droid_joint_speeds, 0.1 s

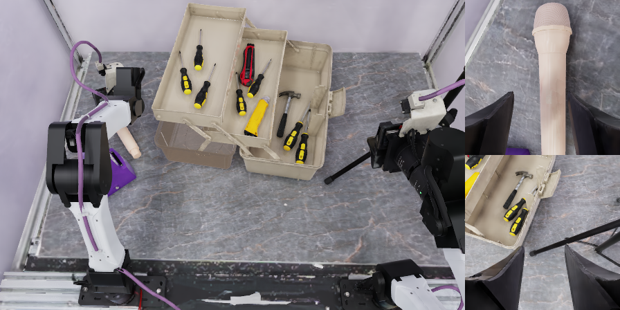R joints 10 40 57 -37 1 0, 248 -255 306, 92 17 -34, 18 -98 0, 46. L joints 0 114 75 -11 -36 -14, 469 394 71, 53 58 -62, 54 -79 -28, 55. Camera -169 17 962, 50 3 -87, 2 -100 -3

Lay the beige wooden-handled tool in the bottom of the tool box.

[0.00, 0.00, 0.00, 0.00, 0.00, 0.00, 0.49, 0.00, 0.08, -0.12, 0.24, 0.00, 0.00, 0.38]
